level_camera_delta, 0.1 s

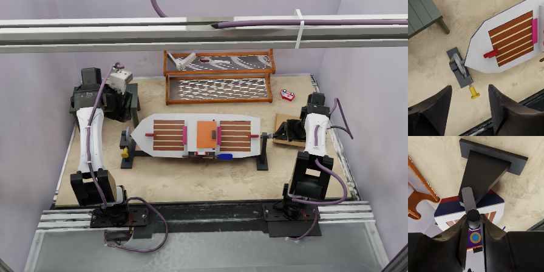R 280 1005 879, -23 88 42, -2 43 -90, 17. L -279 880 872, 33 67 67, 90 0 -44, 49. Camera 1172, 0 75 66, 100 0 0

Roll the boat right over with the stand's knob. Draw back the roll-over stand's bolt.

R501487530504500501483 L500500500500500500501
